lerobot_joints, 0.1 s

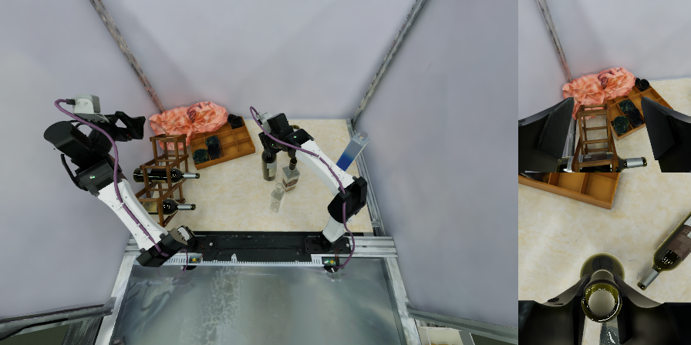R joints 36 99 99 -45 1 -1, 377 -43 244, 57 40 -72, 57 -82 0, 28. L joints 41 67 96 -28 46 0, 310 409 509, 100 -9 0, -9 -100 0, 86. Camera -140 -20 973, 47 2 -88, 1 -100 -2
{"right_j1.pos": 36.0, "right_j2.pos": 99.3, "right_j3.pos": 99.0, "right_j4.pos": -45.5, "right_j5.pos": 1.2, "right_j6.pos": -0.6, "right_grip.pos": 32, "left_j1.pos": 41.2, "left_j2.pos": 67.1, "left_j3.pos": 95.5, "left_j4.pos": -27.8, "left_j5.pos": 46.1, "left_j6.pos": -0.3, "left_grip.pos": 99}

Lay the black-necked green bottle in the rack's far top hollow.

{"right_j1.pos": 36.2, "right_j2.pos": 98.6, "right_j3.pos": 107.6, "right_j4.pos": -49.2, "right_j5.pos": 1.3, "right_j6.pos": -0.6, "right_grip.pos": 0, "left_j1.pos": 41.2, "left_j2.pos": 67.1, "left_j3.pos": 95.5, "left_j4.pos": -27.8, "left_j5.pos": 46.1, "left_j6.pos": -0.3, "left_grip.pos": 100}
